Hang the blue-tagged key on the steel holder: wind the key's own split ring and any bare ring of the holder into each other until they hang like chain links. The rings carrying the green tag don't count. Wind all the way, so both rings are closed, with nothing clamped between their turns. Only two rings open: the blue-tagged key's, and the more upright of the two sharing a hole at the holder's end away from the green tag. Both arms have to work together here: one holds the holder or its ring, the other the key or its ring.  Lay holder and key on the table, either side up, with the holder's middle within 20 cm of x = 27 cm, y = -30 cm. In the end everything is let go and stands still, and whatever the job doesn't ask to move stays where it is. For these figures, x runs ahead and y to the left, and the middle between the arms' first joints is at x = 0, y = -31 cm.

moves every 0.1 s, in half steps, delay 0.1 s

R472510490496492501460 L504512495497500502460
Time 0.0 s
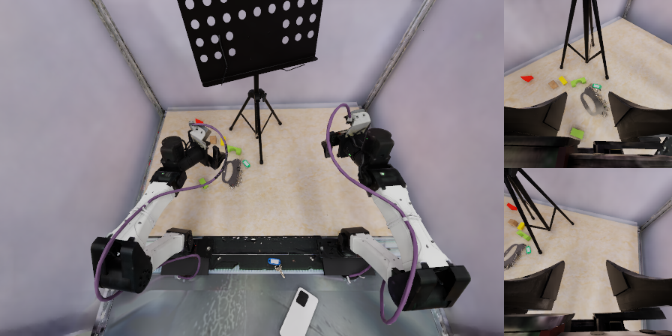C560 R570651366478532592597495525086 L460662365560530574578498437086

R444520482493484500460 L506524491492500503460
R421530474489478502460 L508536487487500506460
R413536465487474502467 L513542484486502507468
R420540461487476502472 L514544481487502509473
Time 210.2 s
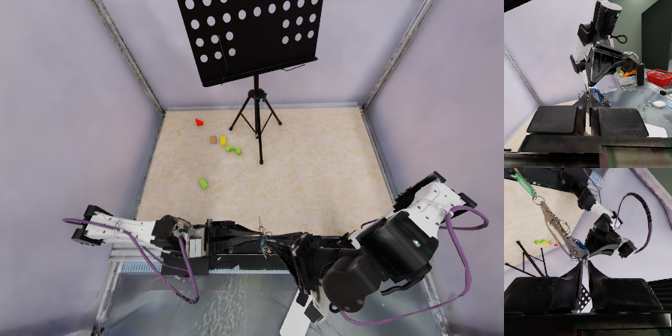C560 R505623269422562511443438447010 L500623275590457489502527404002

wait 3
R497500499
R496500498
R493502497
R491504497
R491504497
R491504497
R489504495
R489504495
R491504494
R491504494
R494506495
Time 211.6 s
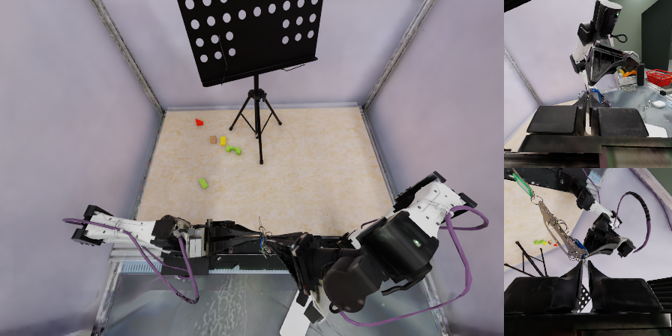C560 R504622269422561511443437447010 L500623275590457489502527404002

R495506496
R498504497
R498504497
R498506497
R498504497
R498504497
R499504498
R499504498
R499504498
R499504498
R500504500
R498506501
R497508499
R497508499
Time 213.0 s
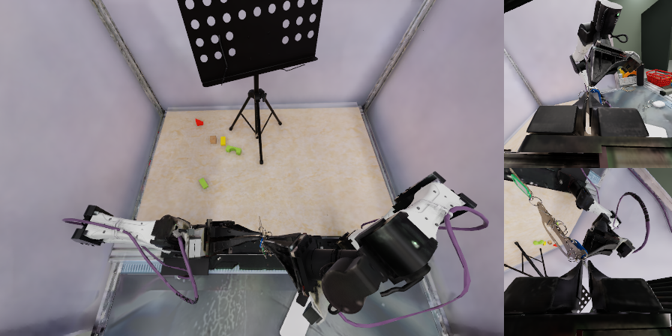C560 R504622269421561511444437447010 L500623274589457489501527404002

R498508501
R498508501
R499510503
R501508502
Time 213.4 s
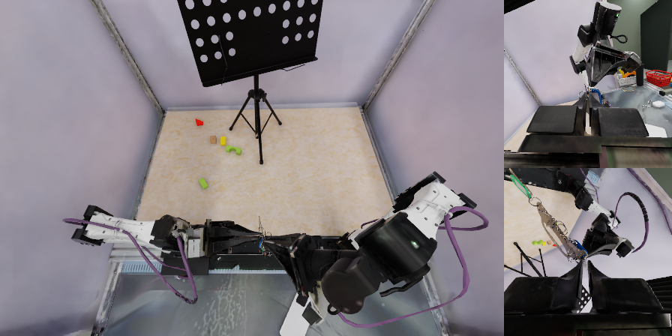C560 R503622268421560510444436447010 L499623274589456489501528404002

R501508502
R501508502
R501506502
R501506502
R500506500
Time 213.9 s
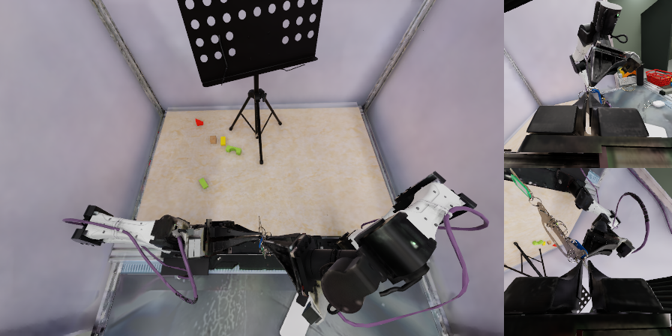C560 R504622269421561511444436447010 L499623275590457489501527404002

R501504502 L499496498
L499496498
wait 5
R502502499502498499490
R502502499502498499490
